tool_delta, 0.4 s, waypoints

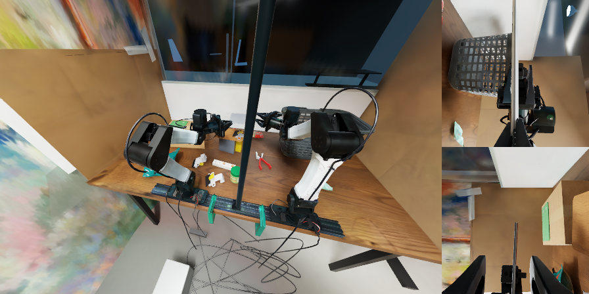R 214 326 684, -73 0 68, 0 100 1, 36. L 57 330 621, 88 1 48, 1 -100 0, 3. Camera 621, 0 63 78, 100 0 0

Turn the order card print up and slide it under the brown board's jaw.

R492502469498496495501 L500500500500500500497
